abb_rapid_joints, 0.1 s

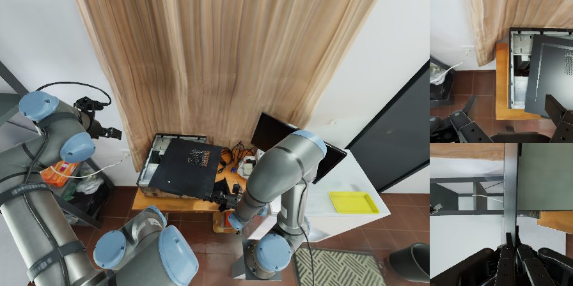R joints -51 -111 -156 -94 233 -91, 281 -41 183, 24 97 0, 0 0 -100, 4. L joints -45 -54 -110 -85 71 40, 373 375 532, 46 0 -89, 1 -100 0, 88. Camera -108 -61 1075, 65 -2 -76, 1 -100 3
T_ROB_R: MoveAbsJ [-50.8,-110.7,-155.6,-93.7,233.2,-90.9], vmax, fine, tool0;
T_ROB_R: g_MoveTo 3.7;
T_ROB_L: MoveAbsJ [-44.9,-54.3,-109.5,-85.5,71.3,40.4], vmax, fine, tool0;
T_ROB_L: g_MoveTo 87.6;

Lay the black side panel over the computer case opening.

T_ROB_R: MoveAbsJ [-50.8,-110.3,-155.7,-93.7,233.2,-90.6], vmax, fine, tool0;
T_ROB_R: g_MoveTo 0.0;
